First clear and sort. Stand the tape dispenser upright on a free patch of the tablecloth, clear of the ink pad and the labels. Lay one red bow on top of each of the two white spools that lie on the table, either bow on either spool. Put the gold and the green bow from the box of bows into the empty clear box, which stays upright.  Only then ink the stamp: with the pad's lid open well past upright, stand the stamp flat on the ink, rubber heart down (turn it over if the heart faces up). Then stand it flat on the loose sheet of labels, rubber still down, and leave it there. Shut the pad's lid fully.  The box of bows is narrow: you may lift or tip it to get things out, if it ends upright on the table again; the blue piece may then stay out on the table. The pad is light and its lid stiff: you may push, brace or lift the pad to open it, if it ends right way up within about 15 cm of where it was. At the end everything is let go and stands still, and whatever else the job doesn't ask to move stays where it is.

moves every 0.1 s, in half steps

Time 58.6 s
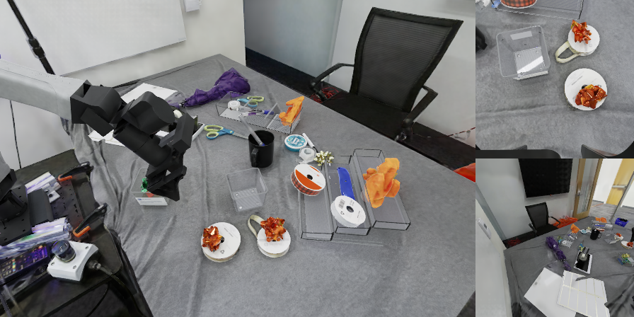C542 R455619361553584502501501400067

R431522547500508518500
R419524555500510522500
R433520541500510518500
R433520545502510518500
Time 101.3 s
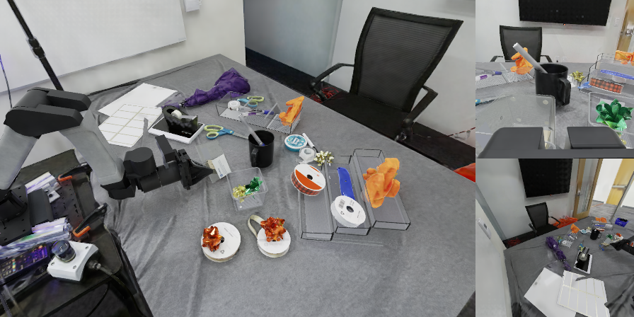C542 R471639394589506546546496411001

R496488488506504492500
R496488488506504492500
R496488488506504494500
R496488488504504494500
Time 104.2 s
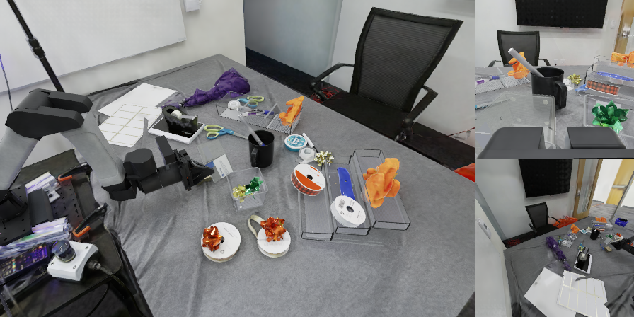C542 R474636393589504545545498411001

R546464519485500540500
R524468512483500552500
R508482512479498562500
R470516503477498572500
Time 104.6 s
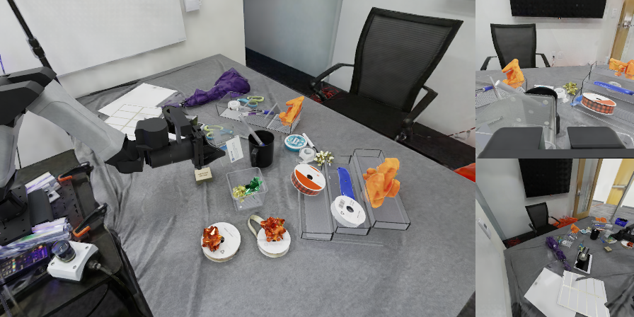C542 R482620394589516543544499410001

R436544493477498580500
R410560484477498584500
R402558482477496584500
R402542480477496580500
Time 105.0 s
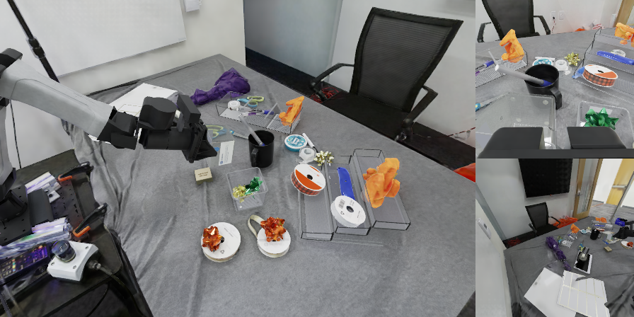C542 R475621392579547540543505410001

R402526480477496576500
R400516478477498572500
R400514476479498572500
R401520470481502572500
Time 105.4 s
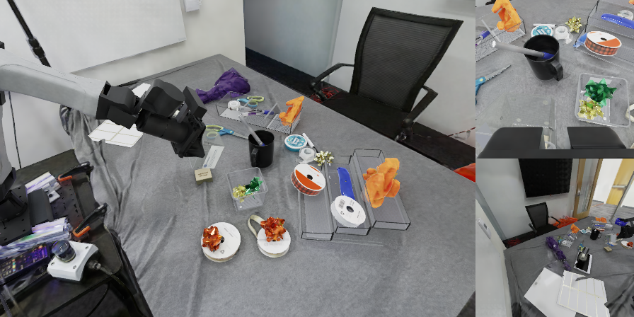C542 R467618389563569534540508409001

R403526466483504574500
R403538464483508576500
R403554462483510580500
R397568456483512584500
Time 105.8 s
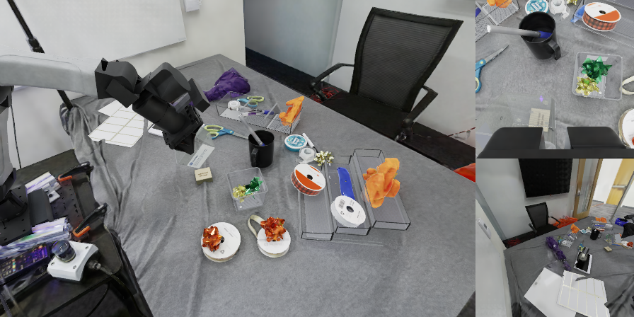C542 R460614385547584527535511407001

R393568452485514586500
R393558452485514584500
R397544456485514582500
R395550450489516578500
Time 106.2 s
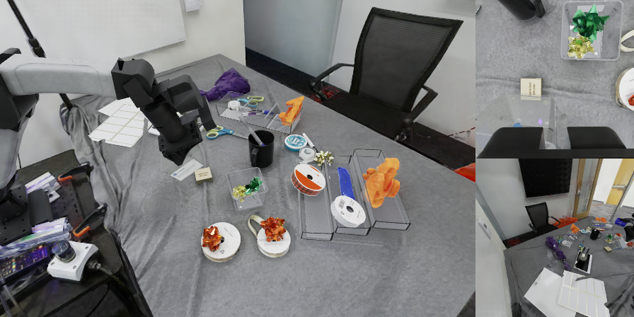C542 R453617379523595519524513404001

R389562444493520576500
R397562450495518566500
R403566448497518562500
R411566452497518558500
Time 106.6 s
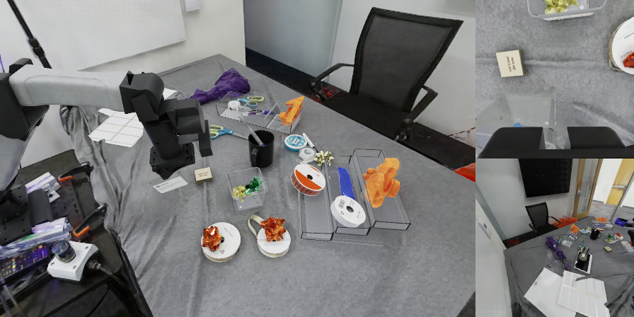C542 R443622370504599515511515402001

R417564461499516554500
R425568467499514552500
R432568475501510546500
R438564483501508542500
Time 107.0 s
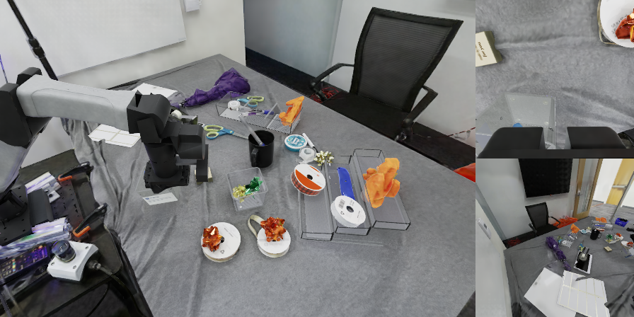C542 R438628364491599514502515401001

R444554489501506538500
R454550495501504532500
R460546499502502528500
R462546501502500526500
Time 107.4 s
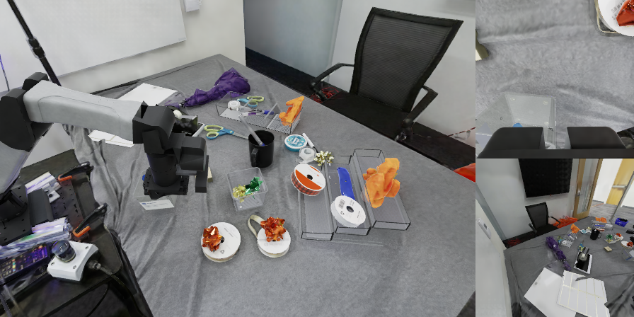C542 R435631363486598514499514401001

R464548503504500526500
R466550503504500526500
R468552503504500524500
R468546503504500524500
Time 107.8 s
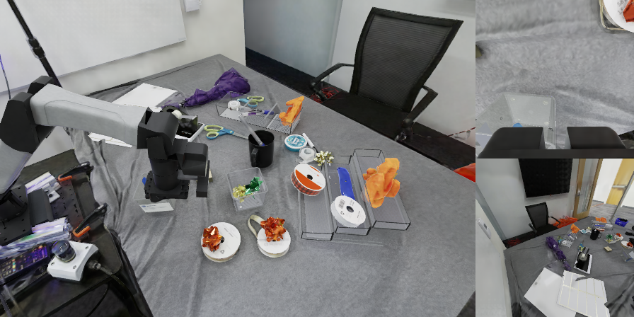C542 R435634363483598514498514401001

R468538503504500522500
R470532503502500522500
R470530503502500520500
R470530503502500520500
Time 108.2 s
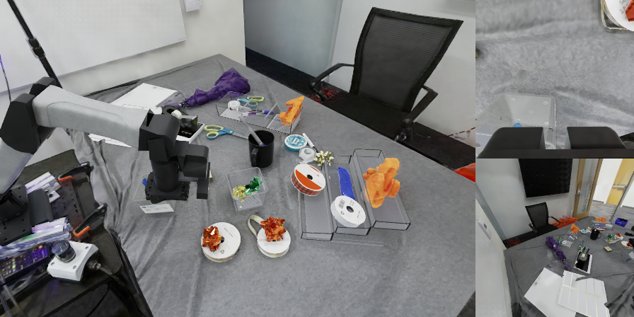C542 R435635363483597514498514401001

R470530503504500520500
R472526504504500518500
R476516502502500514500
R484502502502500508500
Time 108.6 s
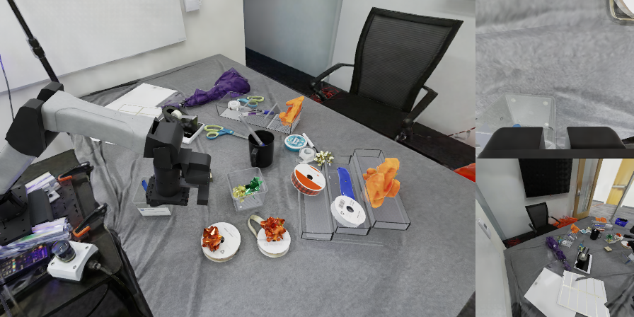C542 R433639363477596515497514401001

R488500502502500506500
R492500502
R494502502
R498502500
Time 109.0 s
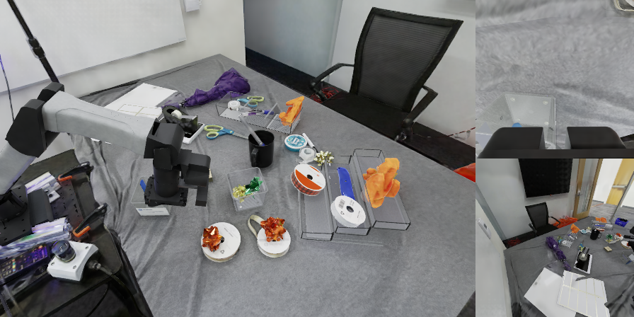C542 R431639363475596515497515401001

hold
hold
hold
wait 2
R502502500500500500530
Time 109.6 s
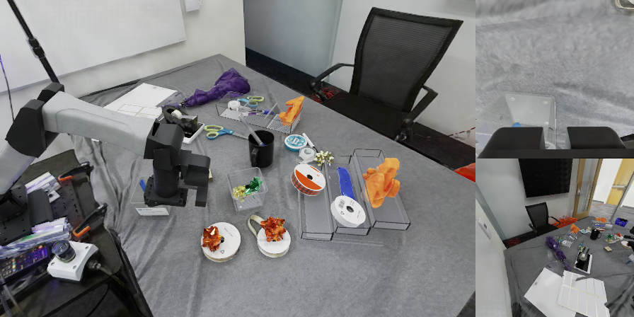C542 R431639363475596515496515401003

R502502500500500500530
R502500500500500500524
R506496500
R508490500
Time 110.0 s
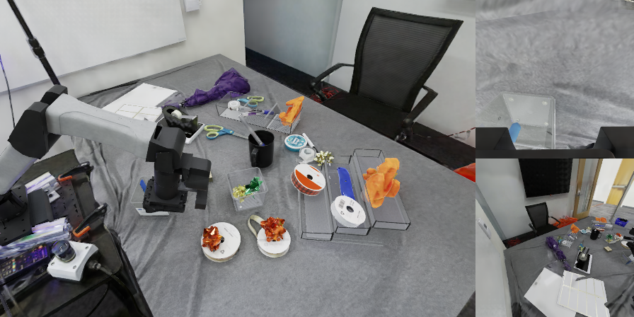C542 R430640363473595516496515401030

R508490500
R508490500
R508490500
R510452494498502480500
R512414488499504466500
R512396508499510458500
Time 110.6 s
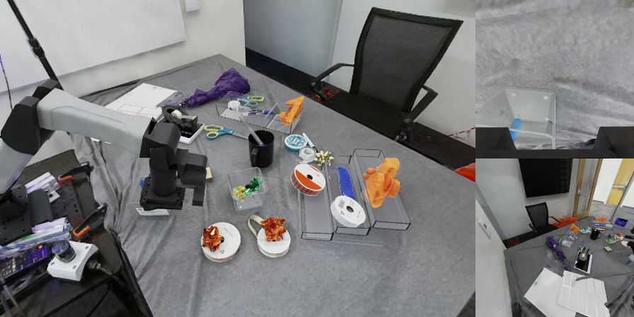C542 R430635363478596516496515401030

R520390528499514452500
R521430560503516464508
R517474584504518480508
R512506600506518492505
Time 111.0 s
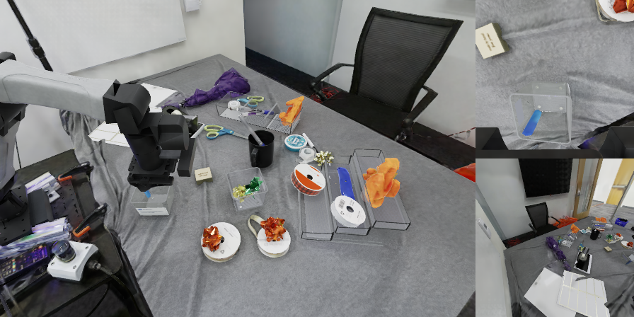C542 R432622370496599517492516402039

R506514606506520496500
R504508602506522494500
R506502596506524494500
R508496596506524492508
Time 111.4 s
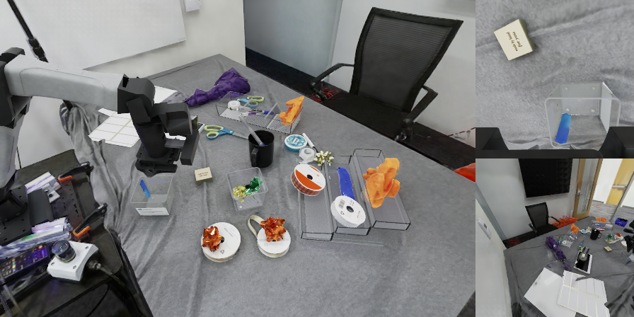C542 R431625385496598519485518403040

R510490598506524490508
R510490598506524490506
R508490598508524490500
R508490598508524490500
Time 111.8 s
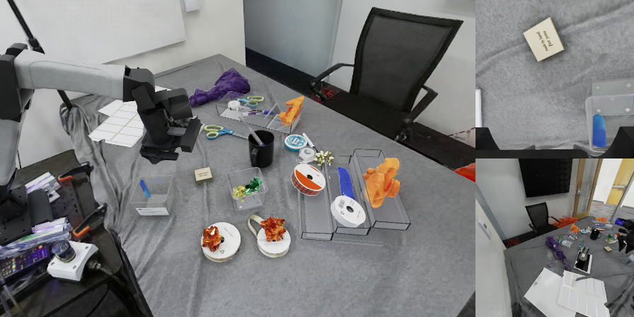C542 R432626400500598520478520405047

R508490596508524492500
R506490598508524492509
R508490600508524492509
R512490600508522492505
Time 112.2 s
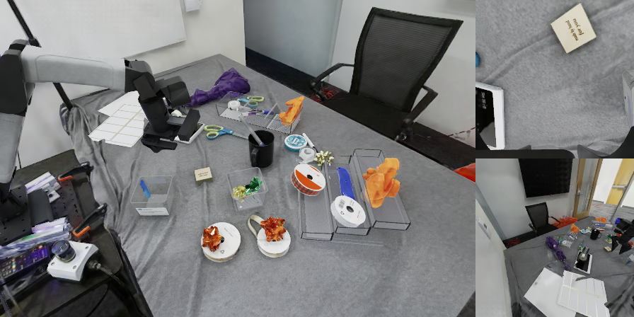C542 R431625414503597522470522407057

R516492600508522492504
R518498600508524492500
R516510596506524494500
R512518596504524498505
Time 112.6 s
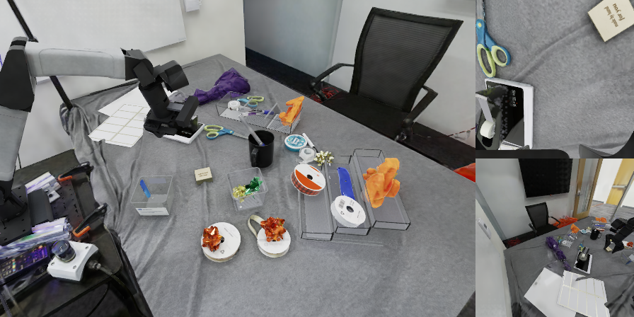C542 R432622429508596527464528411061

R512518596502524498505
R514516594502524496500
R514512594502524494500
R514514592502524494500
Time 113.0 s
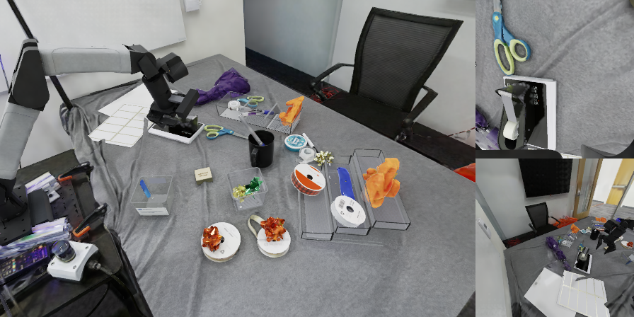C542 R432623444512595528457530415066

R515514586502524496500
R513516562500520496500
R511518550500518498509
R509518542498516498509
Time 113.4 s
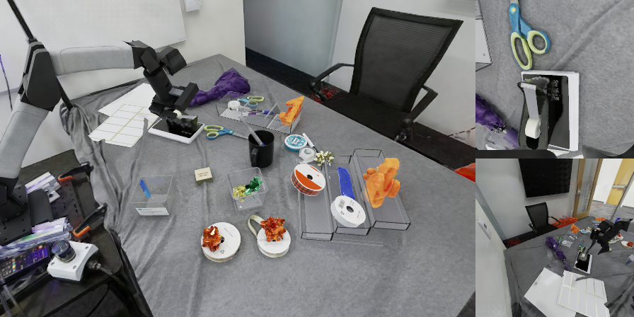C542 R432623455515594530452533419072

R509518542498514498505
R507518536498512500500
R502520526496512502500
R496522522494510502500
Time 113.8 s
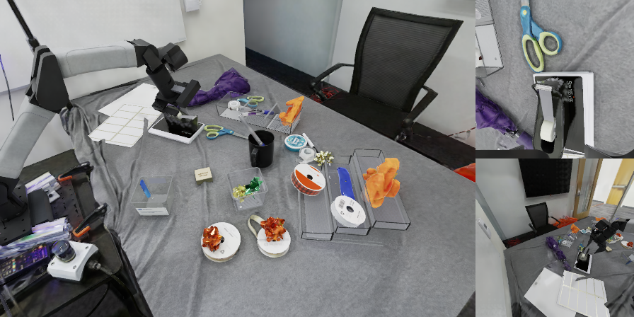C542 R435622460518593531449536422074

R494522518494508502500
R496522518494508502500
R498522518494506502500
R498522516494506502500
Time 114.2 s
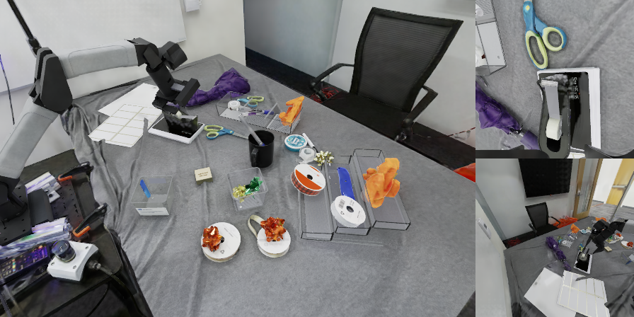C542 R434622464519593531447536423074

R496524510494506502500
R494524504494504502500
R494524500494504502500
R496524498494502502500
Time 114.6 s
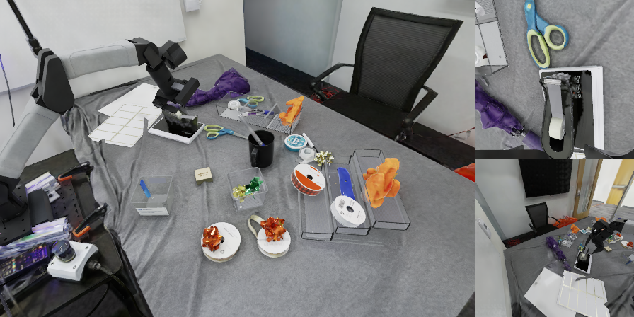C542 R434622465519593531446536424074

R496524498494502502500
R496524498494502502500
R494524500494502502500
R494522500494502504500
R496518500
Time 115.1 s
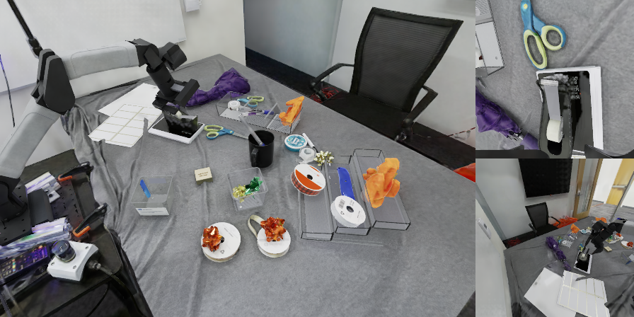C542 R434625465519594528446534423074

R498510498
R502496498
R504482502
R506480502
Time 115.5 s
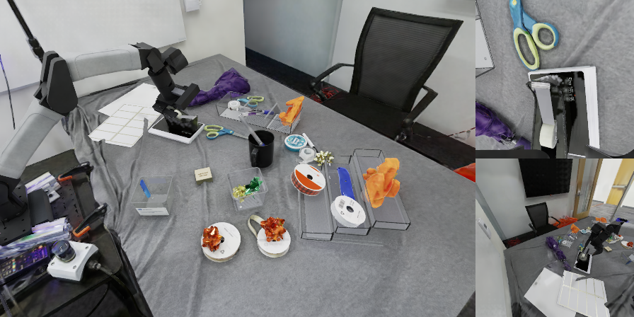C542 R433627464517595526445531423074

R504482502
R504486502
R500490502
R500490502
R500490502
R500492500
R500492500
R500514506502496498500
R500536512502494498500
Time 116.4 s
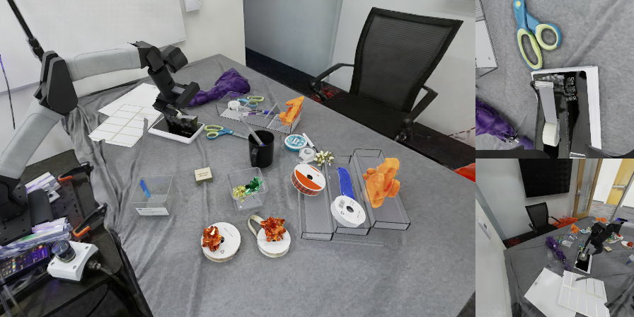C542 R434627465518595527445532423074

R504554518502494498500
R508564520
R510572524
R510590524
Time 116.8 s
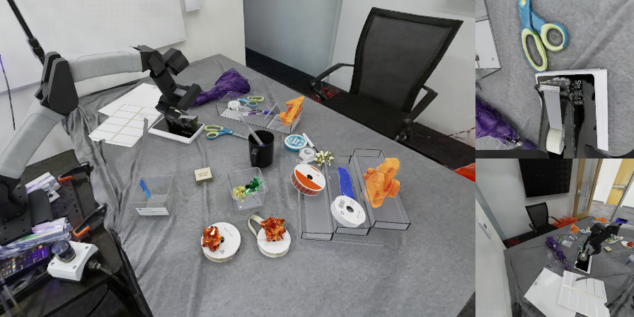C542 R435630467520594529446535423074

R508596520
R506590516
R506560514
R508534514
